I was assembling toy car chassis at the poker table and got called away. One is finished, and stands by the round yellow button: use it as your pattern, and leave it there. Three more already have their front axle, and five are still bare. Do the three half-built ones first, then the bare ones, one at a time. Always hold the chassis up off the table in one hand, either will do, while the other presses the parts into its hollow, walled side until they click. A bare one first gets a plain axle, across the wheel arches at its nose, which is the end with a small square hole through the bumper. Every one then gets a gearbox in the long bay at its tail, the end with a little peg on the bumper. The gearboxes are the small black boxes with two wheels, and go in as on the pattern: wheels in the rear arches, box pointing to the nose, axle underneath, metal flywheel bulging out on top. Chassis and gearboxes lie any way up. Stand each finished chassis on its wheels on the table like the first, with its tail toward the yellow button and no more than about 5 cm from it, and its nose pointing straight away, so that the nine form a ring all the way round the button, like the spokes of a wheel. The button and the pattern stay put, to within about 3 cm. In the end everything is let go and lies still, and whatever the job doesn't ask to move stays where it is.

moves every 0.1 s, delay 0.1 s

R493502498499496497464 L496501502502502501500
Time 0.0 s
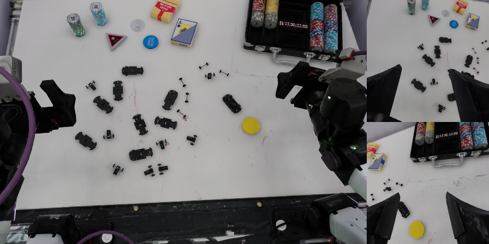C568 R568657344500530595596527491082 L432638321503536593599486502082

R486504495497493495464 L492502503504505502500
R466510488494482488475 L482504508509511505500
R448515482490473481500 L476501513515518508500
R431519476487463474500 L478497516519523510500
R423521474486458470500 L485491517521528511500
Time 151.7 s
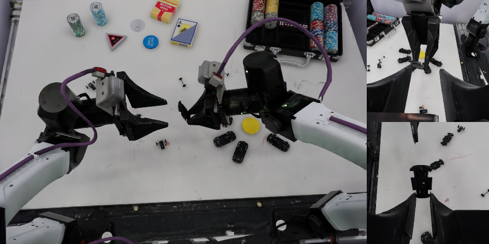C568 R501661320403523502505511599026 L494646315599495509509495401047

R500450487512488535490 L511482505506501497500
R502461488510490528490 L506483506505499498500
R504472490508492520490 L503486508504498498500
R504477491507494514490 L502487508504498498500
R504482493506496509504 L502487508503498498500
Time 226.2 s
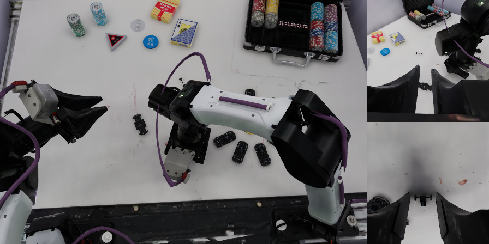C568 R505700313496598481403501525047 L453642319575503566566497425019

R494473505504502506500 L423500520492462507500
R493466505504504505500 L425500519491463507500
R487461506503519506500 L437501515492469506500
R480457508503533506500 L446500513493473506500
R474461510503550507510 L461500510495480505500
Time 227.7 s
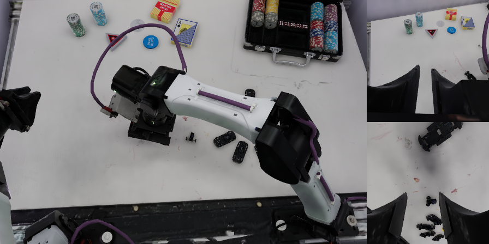C568 R482690319483598508544500590057 L419641326526518595596499474019

R468502514503570504500
R473506513503560503500
R474508514504551503500
R482508512504536502500
R486507511505524502500
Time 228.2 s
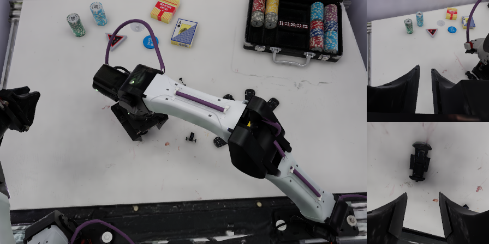C568 R474695322490598515586500551057 L419642326526518595596499474019

R489505510506514502500
R489504510507508503500
R489503511507505503500
R488505511507504503500
R489504511507503503500
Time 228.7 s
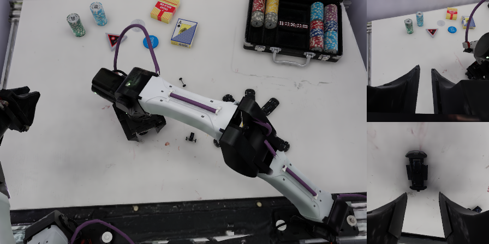C568 R474699322493599515591500542057 L419642326526518595596499474019

R490502510507503503500
R490498510507502503500
R490497510507502503500
R490497510507502503500
R490497510507502503500
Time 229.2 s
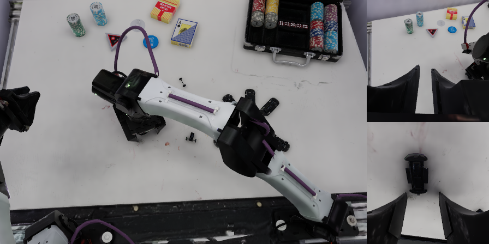C568 R473700322493599516591500542057 L419642326526518595596499474019

R491497510507502503500
R493498508505502502500
R495498505503501502500
R498498502
hold
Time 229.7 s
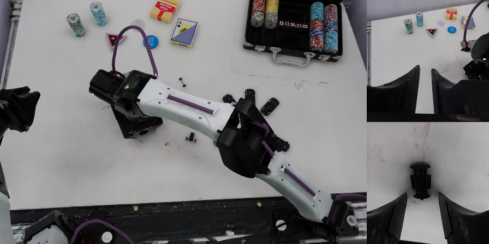C568 R471700325491597522592500540057 L419642326526518595596499473019

hold
R501499499
R501499499
R501499499
R501499499
R501499499
R501499499
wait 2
R501499499500500500462
R500500499500500500462
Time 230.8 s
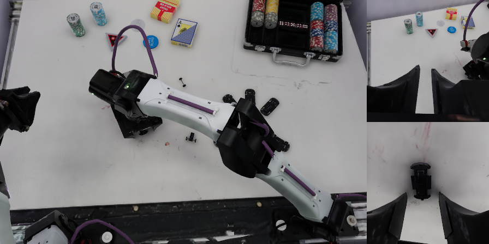C568 R471700325491597522592500540046 L419642326527518595596499473019

R500500499500500500473
R500500499500500500493
R500500499500500500493
R500500499500500500493
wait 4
R499494500501500501490 L507499499501503499528
R499488501501500502490 L515497498502507499528
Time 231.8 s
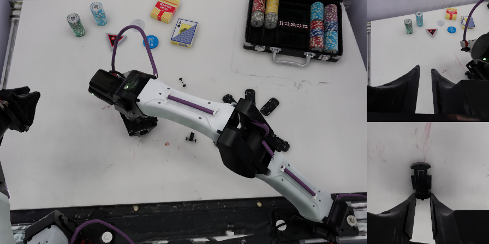C568 R471700325491597522592500540027 L419642326527518595596499473026

R502481500 L536493495504517496520
R505474498502500503504 L555489491505526494500
R513457495506495509500 L577486486507537492500
R520440493510491515490 L588485482507543490500
R523417495519481530490 L593487480507546489500
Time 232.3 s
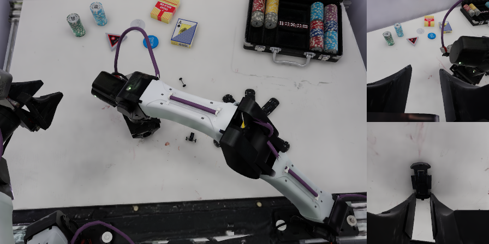C568 R478698321493598520591498542027 L438635325555508583584498445047

R515401502527473545490 L593490479505546488500
R512400507533466554504 L591491479505545488500
R507402513537463559500 L589491480505544489500
R504409516539461560490 L582489481506539490500
R504413511541459559490 L576486481507535490500
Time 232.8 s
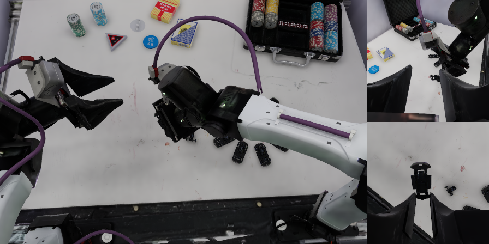C568 R493668317438571533566526571027 L474632320593494536536495407047

R505412504542457558490 L561482484508526491500
R508407497544456559504 L551478488508520492500
R508410492542459553500 L534480493507511494500
R509417486540462547490 L523485496505505496500
R509430482534468538490 L512493498501501497500
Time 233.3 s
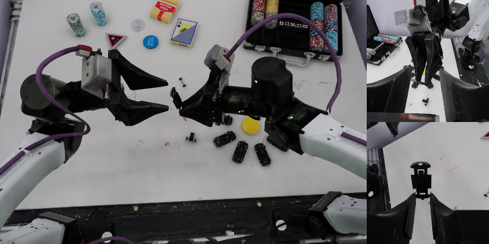C568 R499646321402510517519523595027 L494627316599486507507501400047

R509447482528474529490 L507498500
R509465483521481520490 L504501503498498499500
R508474485516487513490 L503501504497497499500
R507482488511492509490 L503501503497497499500
R506489493507495505490 L503502503497498499500
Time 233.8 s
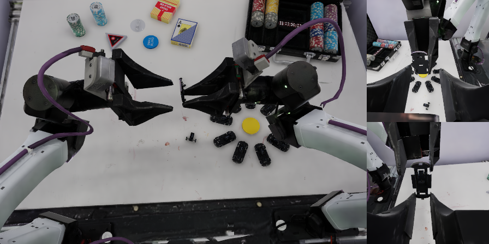C568 R500633317402483494493504600027 L495626315599485506506503400047

R505497497504498502490 L502502503497498500500
R504501500 L501503503497498500500
R504502501 L505503502
R504502501 L509502501
R503502501 L511501500
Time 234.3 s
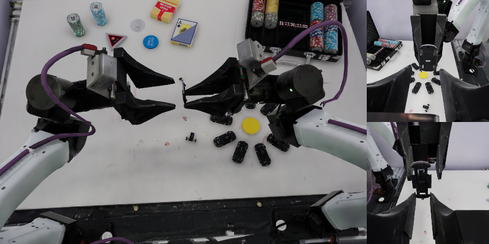C568 R501632316402481492491500600027 L497627316598484508508499400047

R502502501 L510500501
L506500503
L503500503
R500502501 L501500503
R500502501
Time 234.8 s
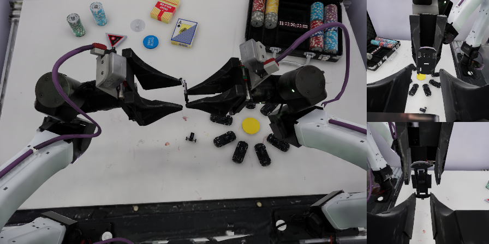C568 R501632316402481491491500600027 L499627316598485509509497400047

L500499501503501500500
L500499500503501500500
L500499500503501500500
L500498499503501500500
L503497499503501500500
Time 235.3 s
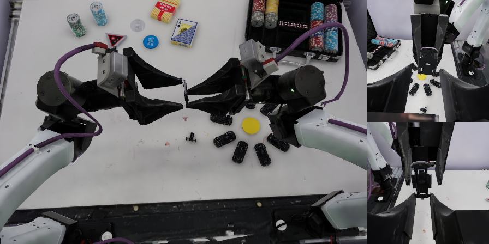C568 R501632316402481492492500600027 L499627317598485509509498400047

L506497498
L509499498
L510501499
L508502502
L506503503
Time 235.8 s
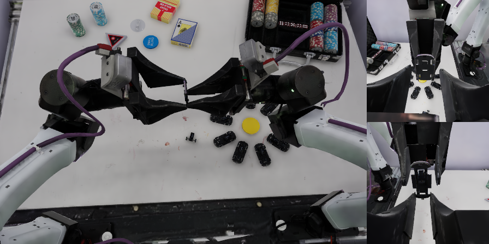C568 R501632316402481492492500600027 L502626316599484506507502400047

L503503503
L502503503
L501503503
L501503502
L500502502
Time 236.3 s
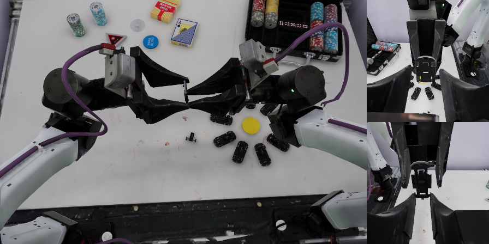C568 R501632316402481492492500600027 L503626316599484507507502400047

L500502501
hold
hold
hold
hold
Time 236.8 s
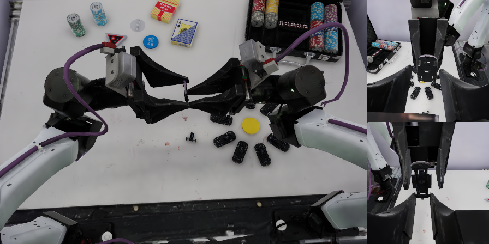C568 R501632316402481492492500600027 L503626317599485508508500400047

hold
L500500499500500500460
L500500499500500500460
L500500499500500500466
L500500500500500500473
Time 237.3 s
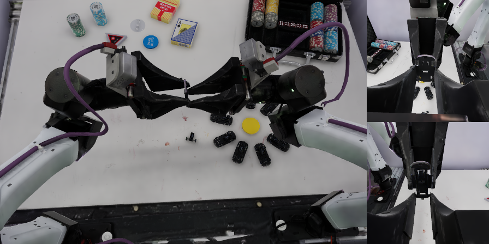C568 R501632317402481492492500600027 L503626317599485508508500400028

L500500500500500500473
L500500500500500500473
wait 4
R500500499500499500514
R500500499500499500510
R500500499500499500508
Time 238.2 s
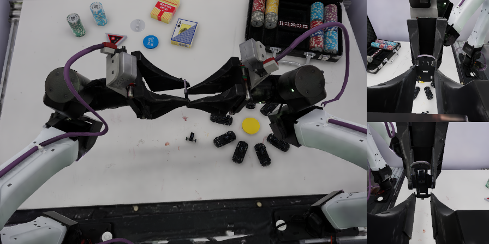C568 R502632316402481491491500600037 L503626317599485508508500400028

hold
hold
R500498501
R500498501
R500498501
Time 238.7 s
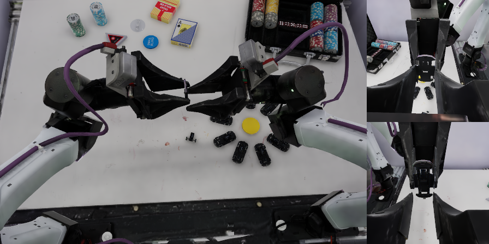C568 R502632316402481491491500600037 L503626317599485508508500400028

R507499502
R515499503
R521510512501503494523
R524522519502503488523
R516532522503503482517
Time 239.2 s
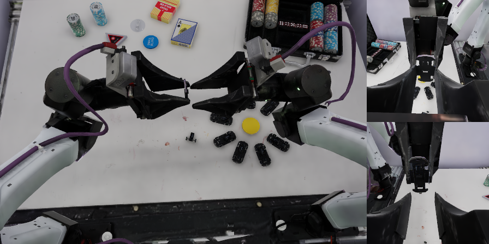C568 R506635320401484495494501600058 L503626317599485508508500400028

R509535523504501478500
R501533524507500476500
R499535525508500474500
R497548527507498468500
R495563532506498462500
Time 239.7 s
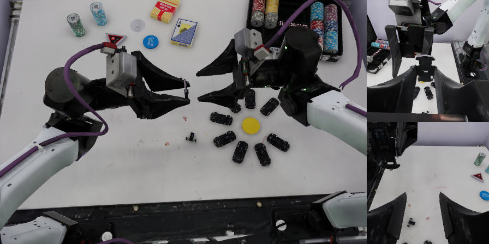C568 R507644332400509498497494600059 L503626317599485508508500400028

R492579538505494453500
R491589538506489445500
R492591537507482442500
R495591534507476441500
R502580523503475448500
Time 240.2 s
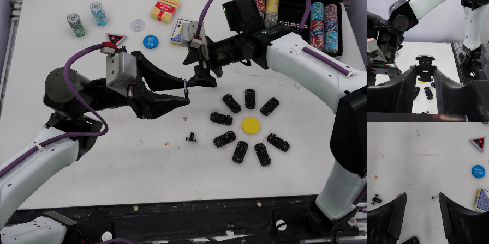C568 R496676356424565493480488597059 L503626317599485508508500400028

R509567512500476456500
R514545501497481468500
R513528498497485478500
R511515491496489486500
R507509489496492491500
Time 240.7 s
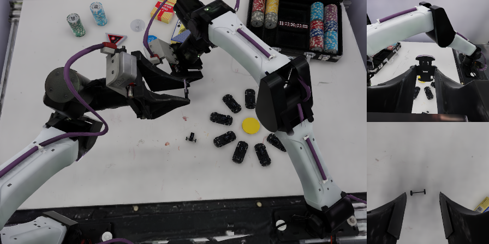C568 R496695363452586484461496592059 L503626317599485508508500400028

R504507488496494495500
R500508489496495497500
R499508490497496499500
R497508492497496499500
R498504491498496500500
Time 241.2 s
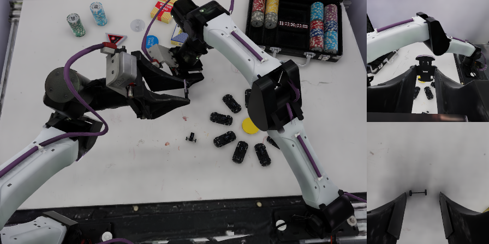C568 R497698363455587482460499592059 L503626317599485508508500400028

R498502491498497500500
R498500491498497500500
R498499491498497500500
R498499491498497500500
R498499491498497500500
R498499491498497500500
R498499491498497500500
R497493492499497501500
R496487492500497502500
R496487493500497501500
R496487493500497501500
R496487493500497501500
R496487493500497502500
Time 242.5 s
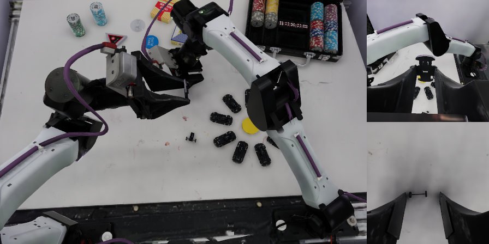C568 R497699363455587481459499591059 L503626317599485508508500400028

R497487495501497502500
R498487496
R499488496
R499488496
R499493496499500501500
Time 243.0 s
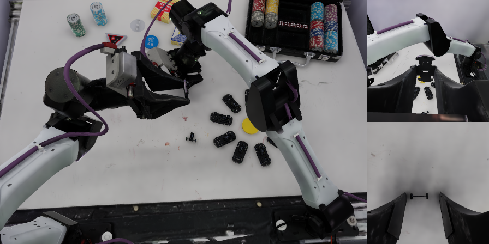C568 R496698362455587480457498590059 L503626317599485508508500400028

R500498497497500500500
R500505497
R499510499
R500518498497501499500
R500519498497501499500
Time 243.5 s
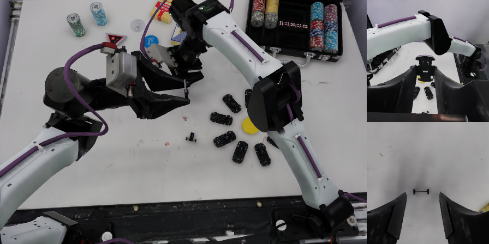C568 R496694361455587481457497590059 L503626317599485508508500400028

R500519498497501499500
R499514500
R497511502
R498510502
R497506503
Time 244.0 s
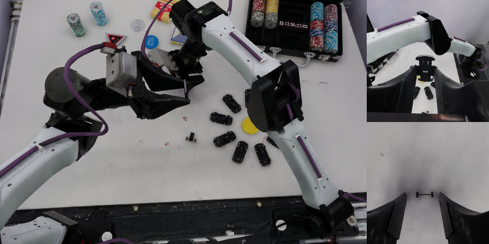C568 R497697360456587479457500590059 L503626317599485508508500400028

R498505502
R499505500
R499505500
R500505499
R500505498
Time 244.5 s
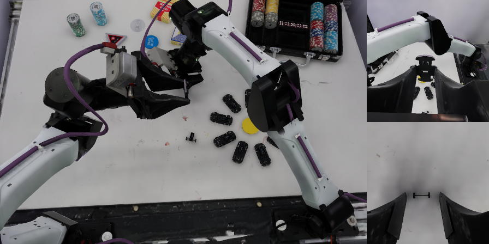C568 R496697361455587480457498590059 L503626317599485508508500400028

R501505499
R501505499
R501505499
R501504499
R501503499
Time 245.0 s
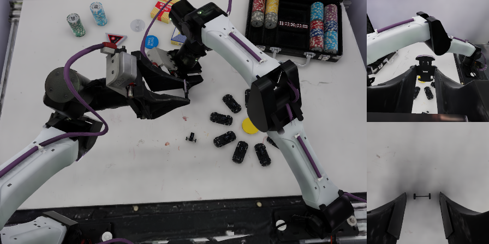C568 R496698361455587479457500590059 L503626317599485508508500400028

hold
hold
hold
R500500500499500500460
R500501500499500500460
R500500500500500500460
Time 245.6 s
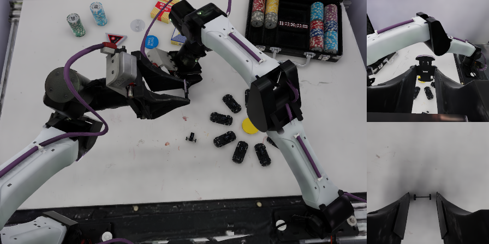C568 R496699361455587479457500590027 L503626317599485508508500400028

R501499500500500500474
R501500500500500500474
R501500499500500500474
R501494500
R500488501502500501490
R502481498
R504475496
R510457485501501505490
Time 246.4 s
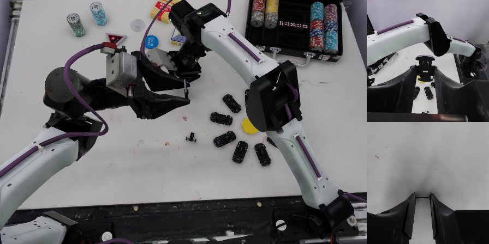C568 R496699360455587479457500590027 L503626317599485508508500400028

R514438477500502510490
R516415468500505519490
R513396468501508528490
R512391468501511534490
R510393467499512538490
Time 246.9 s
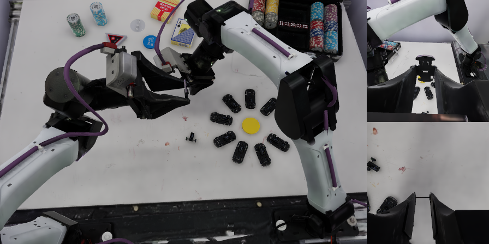C568 R505677345442577475462502593027 L503626317599485508508500400028

R508401462497512539490
R506406458494511540490
R504406456493511541490
R503403456494511542490
R501409461495510539490
